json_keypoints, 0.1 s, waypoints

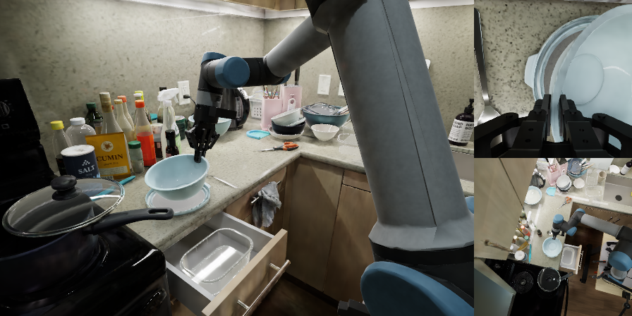R 659 -67 109, 0 29 -96, 0 96 29, 7. Camera 103 429 420, 58 -71 -39, -77 -63 0
{"arm": {"points": [658.5, -101.8, 224.4, 658.6, -80.5, 105.6, 658.6, -54.3, 113.4]}}

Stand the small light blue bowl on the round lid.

{"arm": {"points": [659.1, -119.0, 203.8, 659.6, -81.1, 89.4, 659.6, -62.4, 97.5]}}
